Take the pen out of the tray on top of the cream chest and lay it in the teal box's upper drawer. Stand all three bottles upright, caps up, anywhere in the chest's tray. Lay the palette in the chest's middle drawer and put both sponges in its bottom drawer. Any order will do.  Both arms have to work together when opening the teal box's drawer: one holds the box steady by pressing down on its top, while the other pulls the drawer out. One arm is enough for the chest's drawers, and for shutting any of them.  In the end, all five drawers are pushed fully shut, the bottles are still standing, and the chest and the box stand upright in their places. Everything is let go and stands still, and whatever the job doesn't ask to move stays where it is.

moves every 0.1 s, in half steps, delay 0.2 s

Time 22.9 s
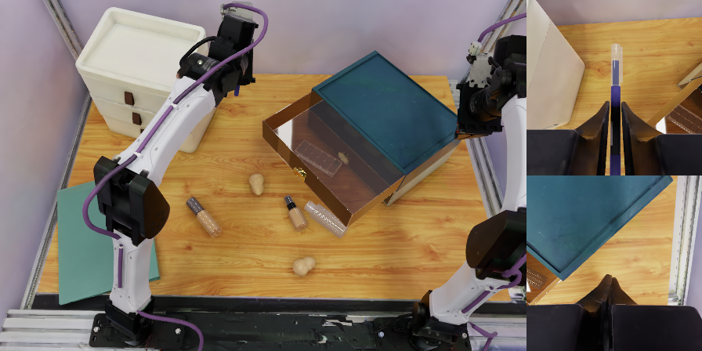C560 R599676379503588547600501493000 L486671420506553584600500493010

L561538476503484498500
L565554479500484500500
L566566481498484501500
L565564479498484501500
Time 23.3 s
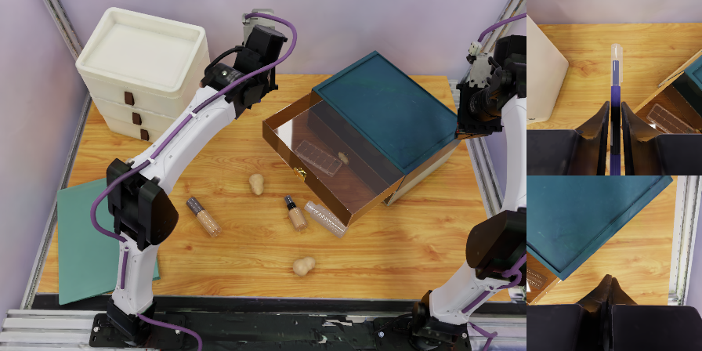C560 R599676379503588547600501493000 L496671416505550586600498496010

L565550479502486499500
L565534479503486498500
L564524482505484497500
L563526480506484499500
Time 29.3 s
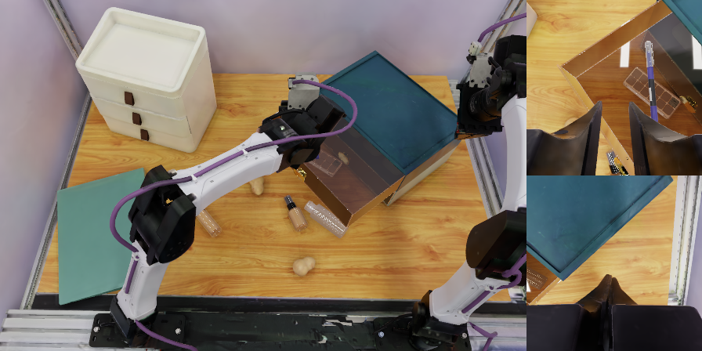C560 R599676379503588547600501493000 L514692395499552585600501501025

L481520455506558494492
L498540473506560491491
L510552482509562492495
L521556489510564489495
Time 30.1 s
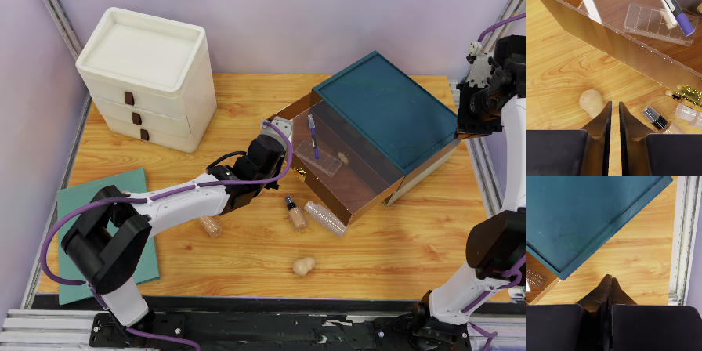C560 R599676379503588547600501493000 L502712380534558574590502457003

L577494537511534488500
L585494546509522492500
L593476560509516492500
L596466568511512491504
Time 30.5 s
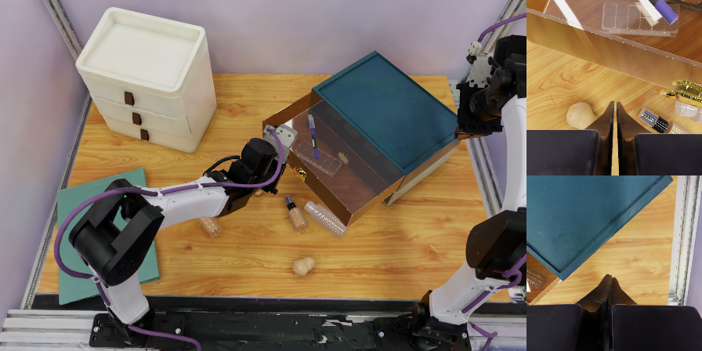C560 R599676379503588547600501493000 L507717382547556568582501443000

L596468563509510492500
L597474558507510493500
L594480552504510495500
L591482552502508496500
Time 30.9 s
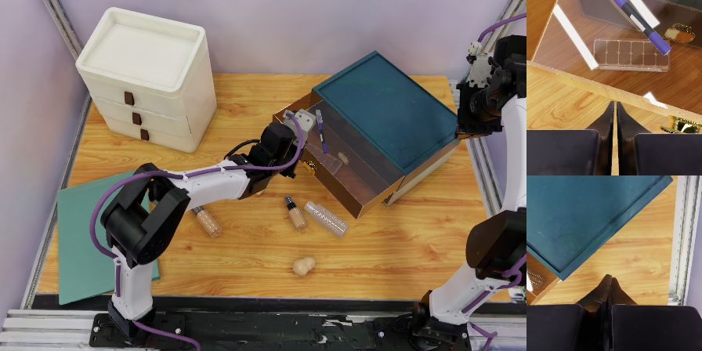C560 R599676379503588547600501493000 L519715393550553569581500441000

L587484549502508496500
L567486532502506496500
L556490526501506497500
L551492522
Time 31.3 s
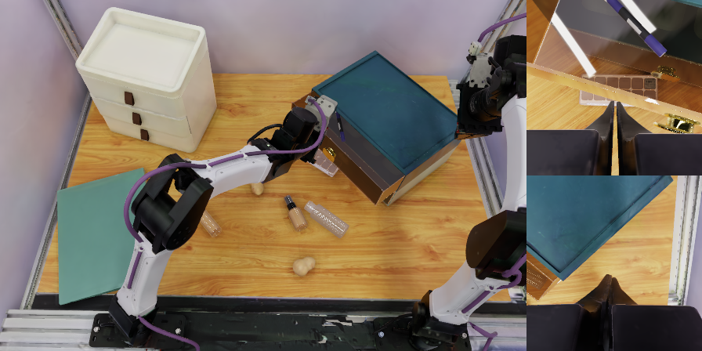C560 R599676379503588547600501493000 L531714401551551569580500440000

L552492527
L543494520
L536496513
L532496510
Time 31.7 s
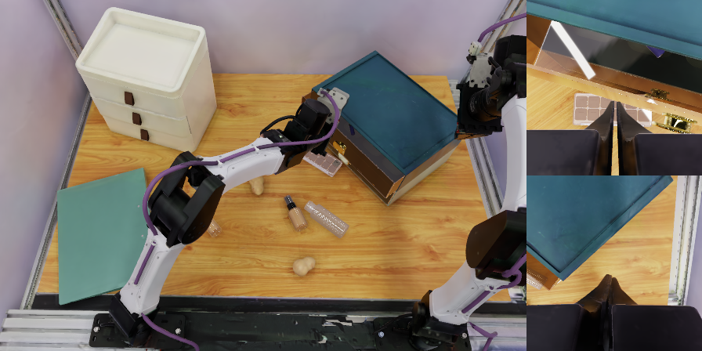C560 R599676379503588547600501493000 L537713406552551569580500440000

L535496511
L530496507
L528496506
L528496506
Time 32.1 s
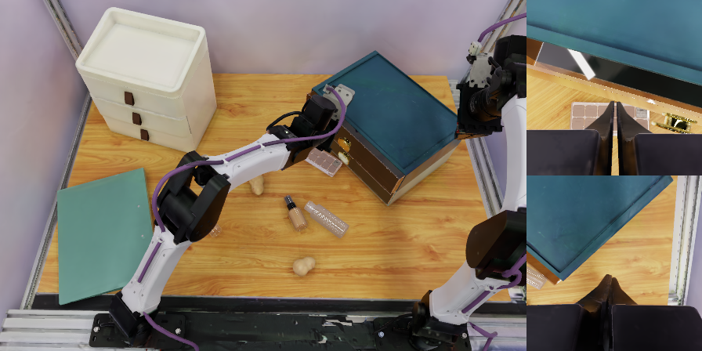C560 R599676379503588547600501493000 L540713408552552568580501439000

L531494509
L531494509502504496500
L526496505502504496500
L522496501502504496500
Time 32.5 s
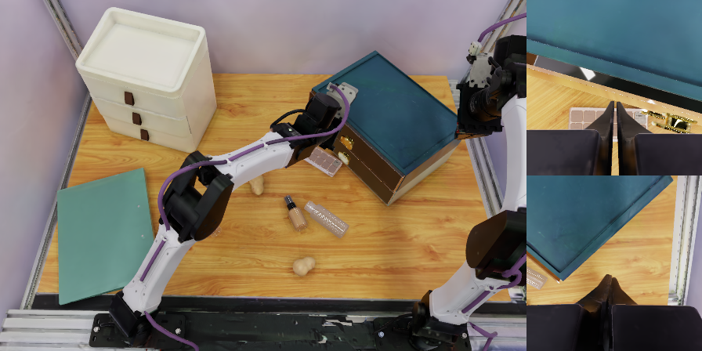C560 R599676379503588547600501493000 L542714410551552568580501439000

L519494500501504497500
L519494500500504496500
L519494500500506496500
L519494500501506494500
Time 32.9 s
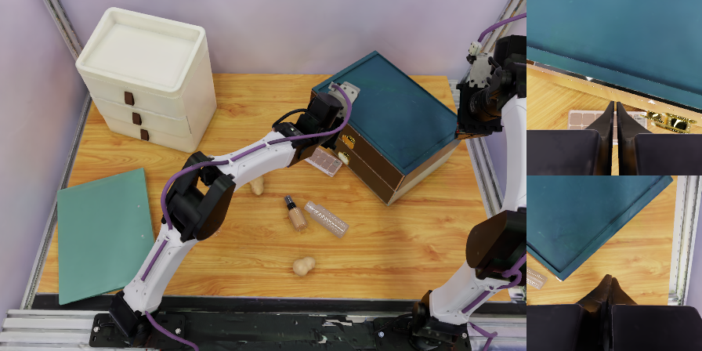C560 R599676379503588547600501493000 L543714410551552568580501440000

L516494499502504496500
L513496499
L511494498
L509494499
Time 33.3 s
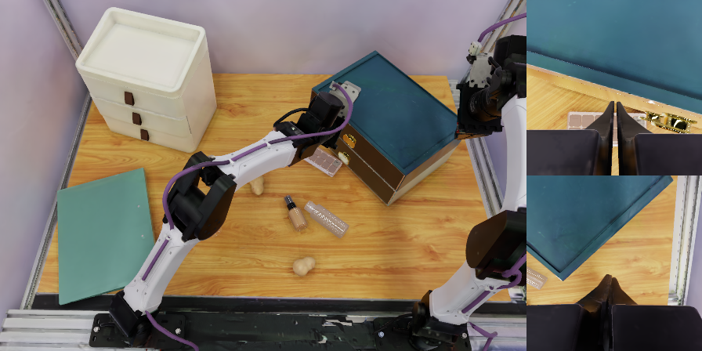C560 R599676379503588547600501493000 L543714410551552568580501440000

L506494501
L504494502
L504494502
L502496503
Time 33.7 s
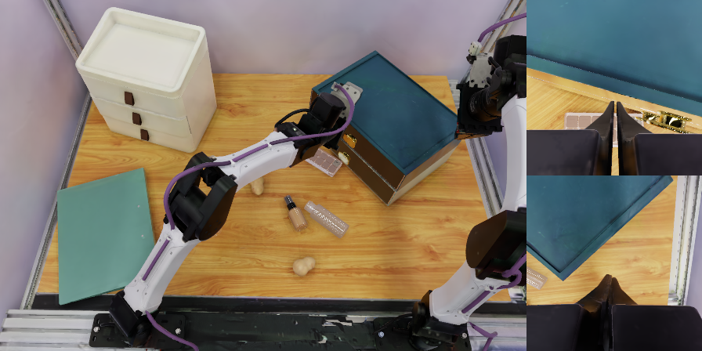C560 R599676379503588547600501493000 L544714410552552568579501439000

L501496502
L501496502
L501496502
L501496502
hold
L501496502
L501496502
L501496502
hold
L482492486
L462488469499500498500
L450488449489488497514
L443474434481478495508
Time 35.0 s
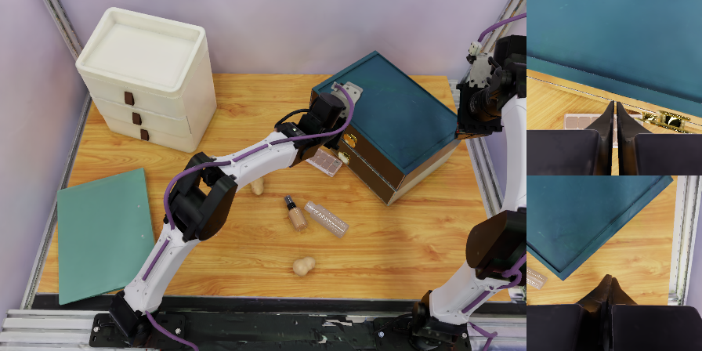C560 R599676379503588547600501493000 L544715409553551568579500439000

L458458439475466490508
L464466435469460491500
L467494436460454496507
L462518434454452502506
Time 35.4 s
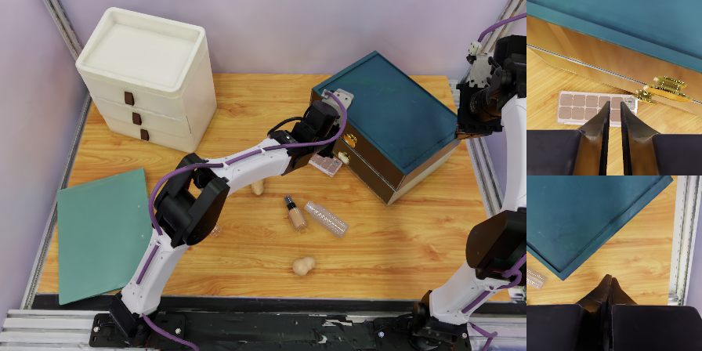C560 R599676379503588547600501493000 L541713402551553568582492444008

L460520440453450503510
L460518443453448503507
L459528441452448506510
L457544438450448510506
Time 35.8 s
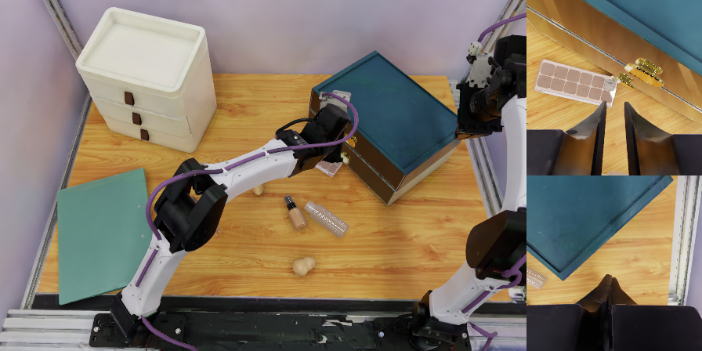C560 R599676379503588547600501493000 L542711395543561567590479461018

L454560434446448512509
L450570430446450515506
L447566429446450515510
L445556430447450517506
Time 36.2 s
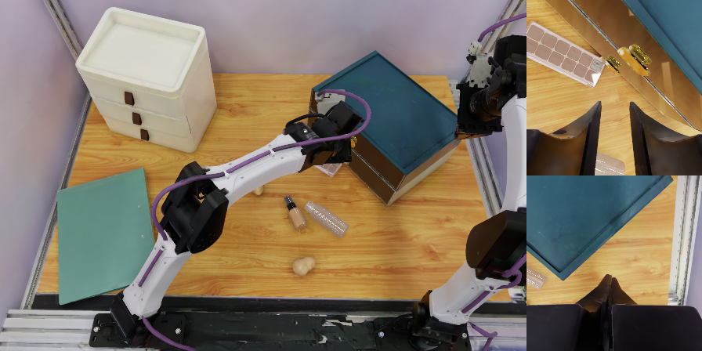C560 R599676379503588547600501493000 L544709389535570562593467485028

L450548430448450516510
L450546427447450514506
L449550421446452515510
L449552418444454516506
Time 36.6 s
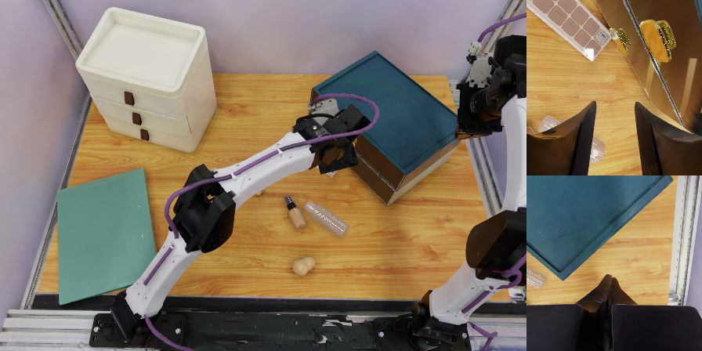C560 R599676379503588547600501493000 L544712383526581553592463511039

L449550418444454516510
L448548417444454516506
L447544415444454516510
L449540414444454516506
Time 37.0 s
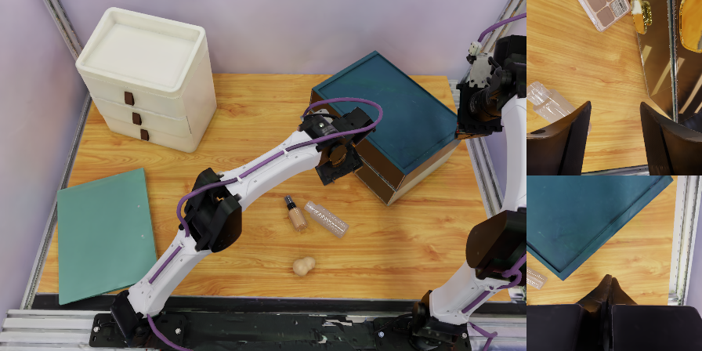C560 R599676379503588547600501493000 L544715377520589541587464535049

L452536415446454515510
L452536415446454515506
L451532429457466517500
L452532433457468517506
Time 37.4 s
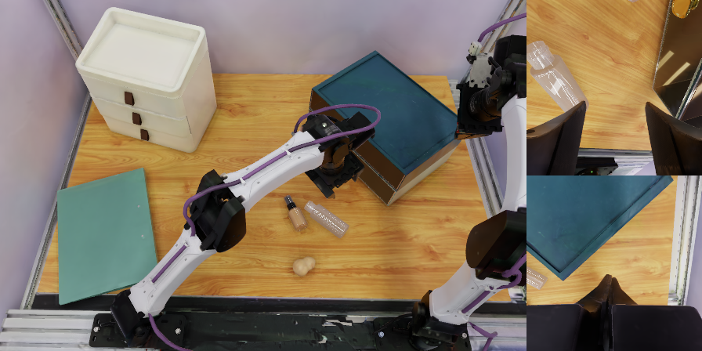C560 R599676379503588547600501493000 L544717370517595526576470558060

L450534435458472519506
L449536433459472521500
L447538441464480522500
L445534445465480524506
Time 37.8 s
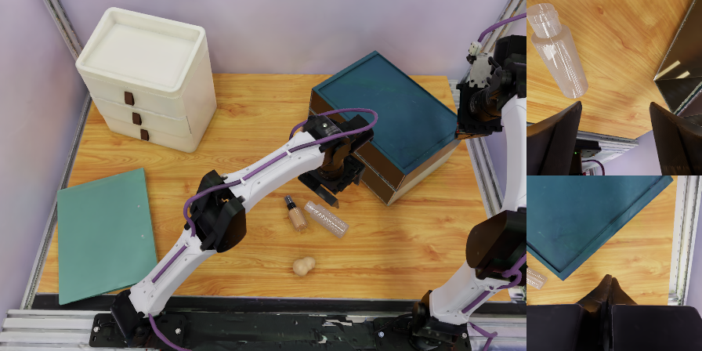C560 R599676379503588547600501493000 L545718366519597515566476571067

L447526446467482523506
L447524446467480523500
L446526444466480521500
L445528445467482523500
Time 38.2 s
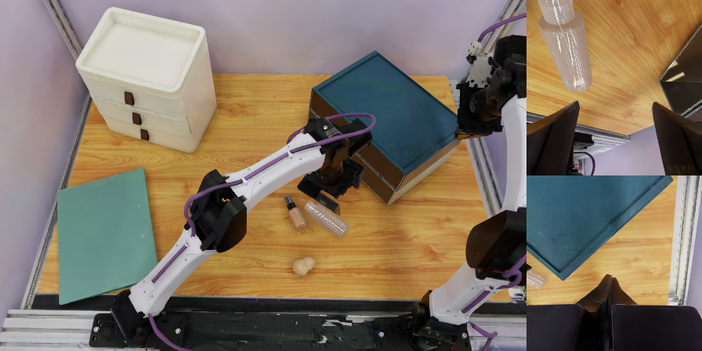C560 R599676379503588547600501493000 L546719363519598509560481578073

L445524449472486522500
L450506461479490520500
L450502465484494519500
L448500466485496521500
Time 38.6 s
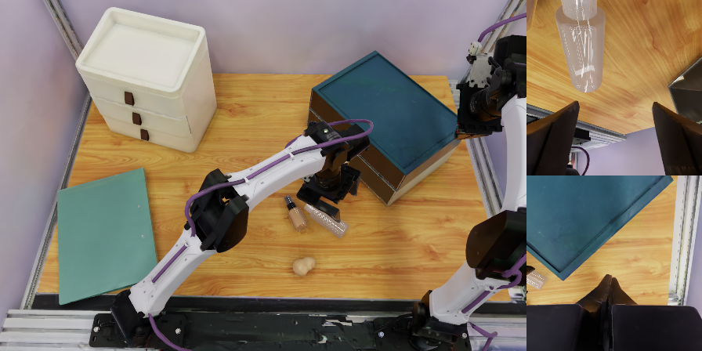C560 R599676379503588547600501493000 L545723360518598501555489583073

L447502467485496521500
L447500467487496520500
L450500470488496519500
L458492474489498516500
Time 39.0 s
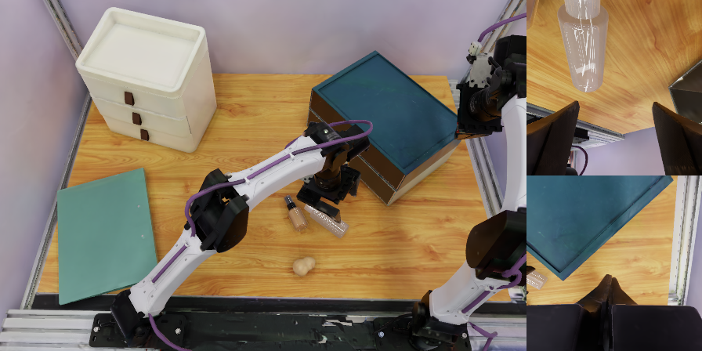C560 R599676379503588547600501493000 L545723359517599500554490584073

L471484483493500511500
L478486488495500508500
L487488494
L494490499
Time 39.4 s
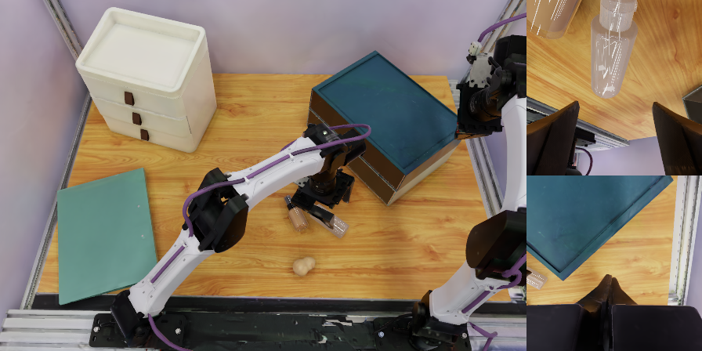C560 R599676379503588547600501493000 L540724356511599496553498585073

L499494503
L500498504
L503502505
L502504503
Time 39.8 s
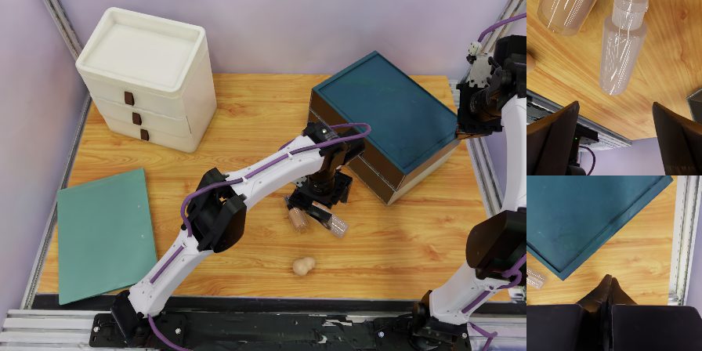C560 R599676379503588547600501493000 L539722355510599495553500585073

L502506503
L502506503
L501506502
L501506502
L501506502
L501506502
L504526502
L506548506
L508570505
L504588502
L502584499
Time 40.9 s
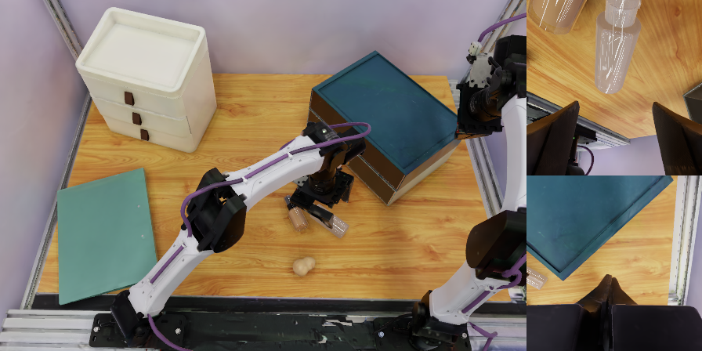C560 R599676379503588547600501493000 L540723356511599496553498585073

L500578500
L498568497
L497560495
L497548495
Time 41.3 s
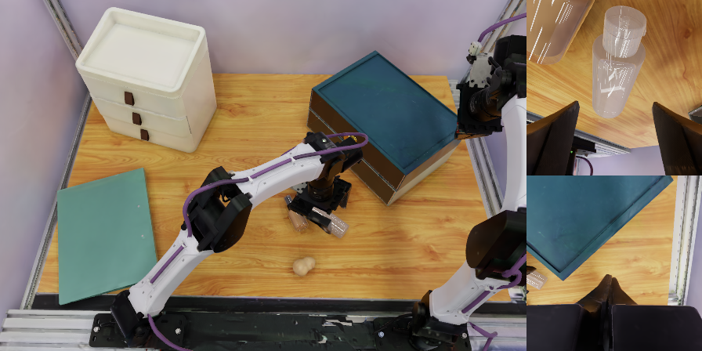C560 R599676379503588547600501493000 L540732356511599496553498585073

L496534498
L496526498499500503494
L492526495498500504494
L491526494496500505488
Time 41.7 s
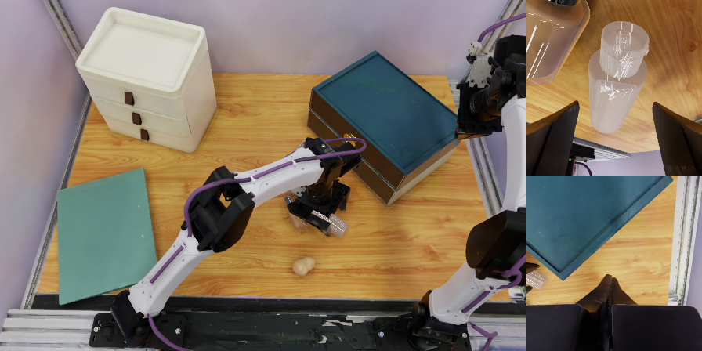C560 R599676379503588547600501493000 L540735356512599496553497585072

L490526492496500505488
L491524494496500505488
L491520494498500504488
L496514498499500503488
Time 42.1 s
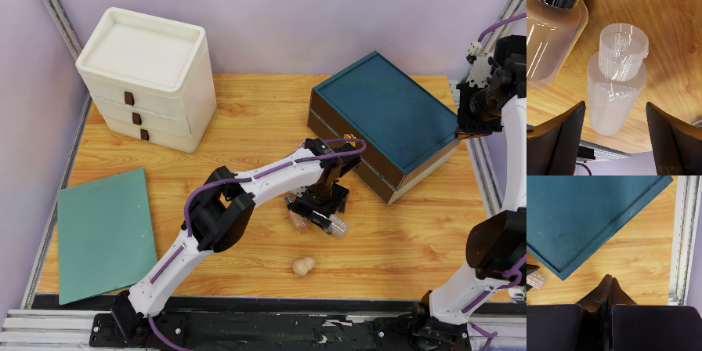C560 R599676379503588547600501493000 L540736356511599496553497585058

L497512499498500501488
L500504500498500501488
L500504500498500501488
L502504499500500500494
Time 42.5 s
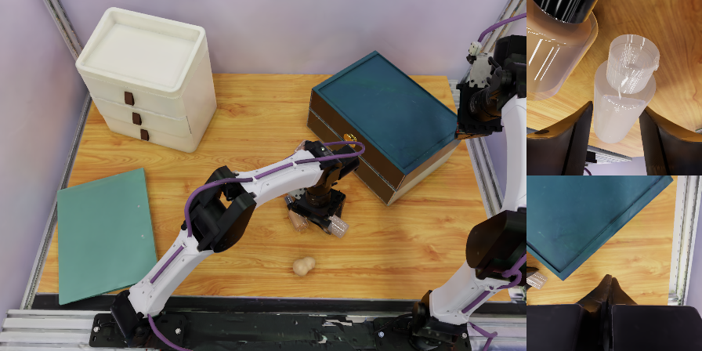C560 R599676379503588547600501493000 L539738355510599495553499585044

L500504500500500500494
L500478500500500500494
L500454500498500501504
L500430500
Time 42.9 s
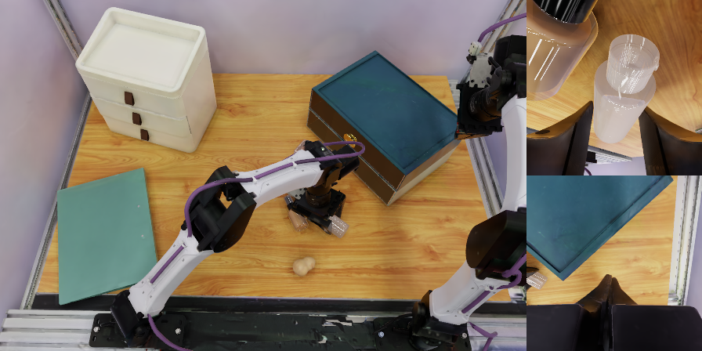C560 R599676379503588547600501493000 L539738355510599495553499585043

L500408500
L495420496
L491444494
L486470490
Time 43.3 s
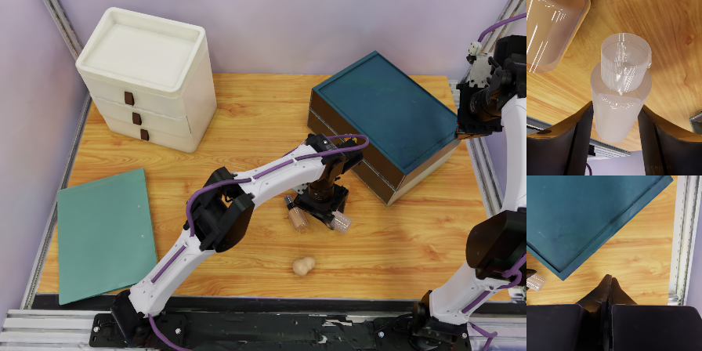C560 R599676379503588547600501493000 L541732356511599495553498585042

L490474492
L496472498
L499472498
L500472500
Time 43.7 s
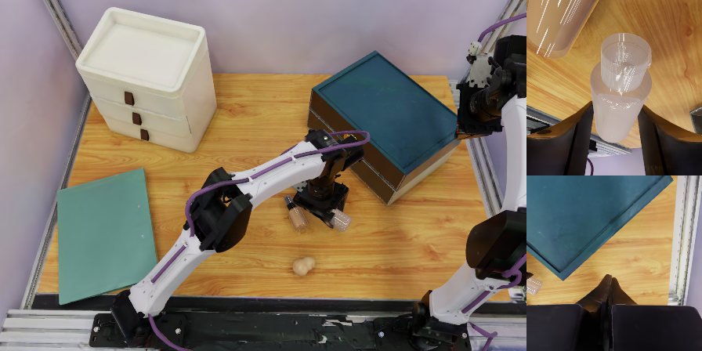C560 R599676379503588547600501493000 L539730355509599494553501585042

L503474501
L504476502504500495500
L504480502
L504480502
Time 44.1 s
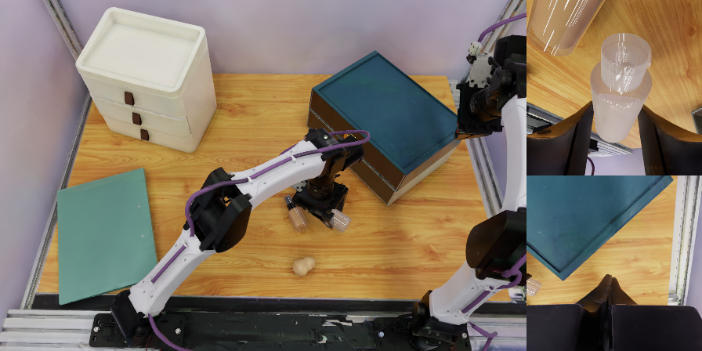C560 R599676379503588547600501493000 L539729355508599493553502585042

L502480503
L502484503
L501490502
hold
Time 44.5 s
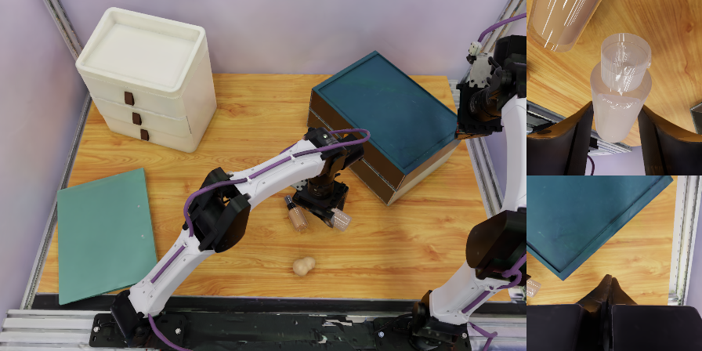C560 R599676379503588547600501493000 L539727355509599494553500585042

L500510500
L500514500
L500512500
L500512500
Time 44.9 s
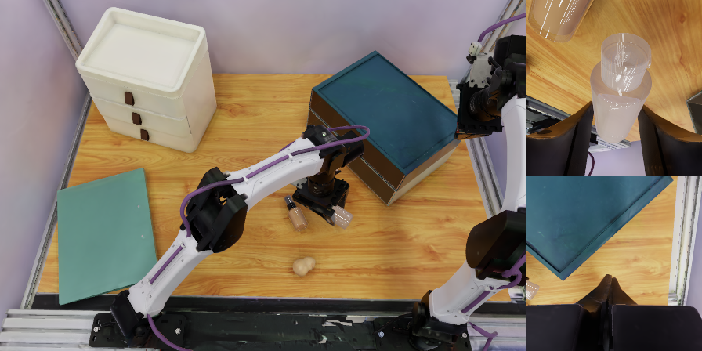C560 R599676379503588547600501493000 L539725356511599495553498585042

L499512498
L499510498
L499508498
L500506500
L500506500
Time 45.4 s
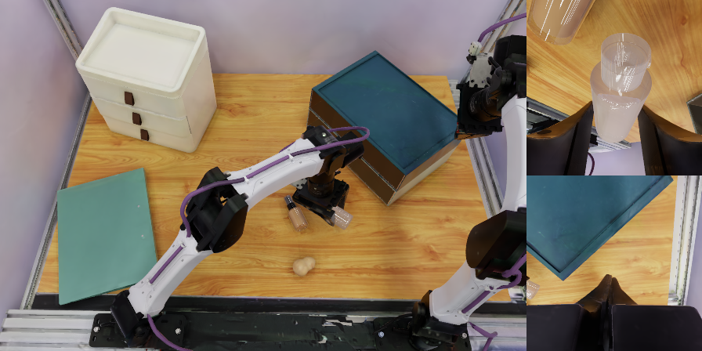C560 R599676379503588547600501493000 L539726355510599495553499585042

L480488510507504503500
L462472519513510506500
L443452526521514508500
L436424533528518506500
L429406542533518503500
L429404544535518504500
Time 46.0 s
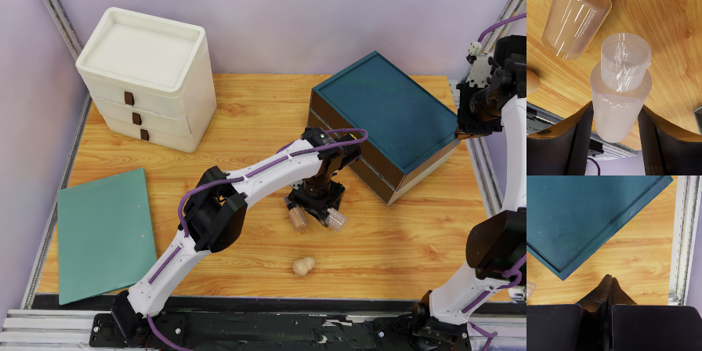C560 R599676379503588547600501493000 L535726356506600497557499582042

L427416541533520508500
L428428540532520510500
L428436540532522510500
L423436539532520513500
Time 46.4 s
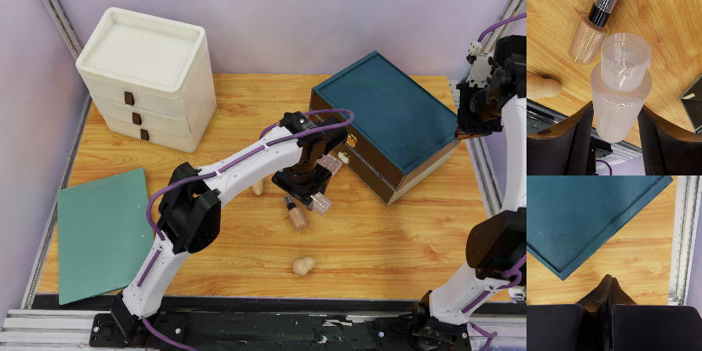C560 R599676379503588547600501493000 L525713361505599511562488577042

L423430543532520510500
L428424547536520508500
L428426547537522510500
L428428547535522511500
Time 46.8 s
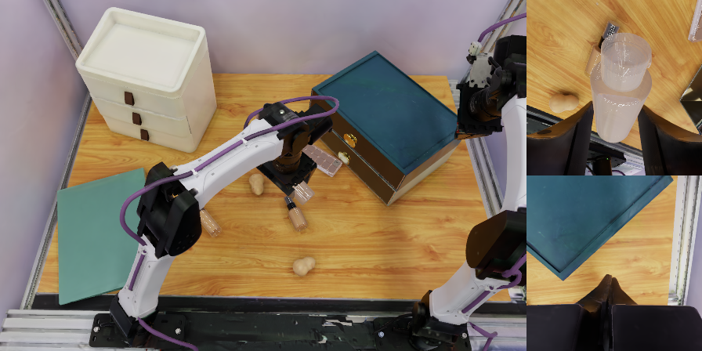C560 R599676379503588547600501493000 L514705365501597523569483570042

L429430549537522510500
L430432550537520510500
L428432551538520512500
L430428555538520512500
